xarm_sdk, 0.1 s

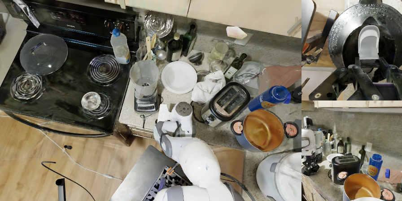R 364 233 56, -1 2 -100, 91 42 0, 39. Camera 107 213 1213, 24 18 -95, 58 -81 0
arm.set_servo_cartesian([363.5, 233.2, 56.1, 180.0, -1.0, 114.8])
arm.set_gripper_position(376)

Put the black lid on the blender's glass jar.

arm.set_servo_cartesian([363.7, 233.1, 127.1, 180.1, -0.1, 114.7])
arm.set_gripper_position(2)
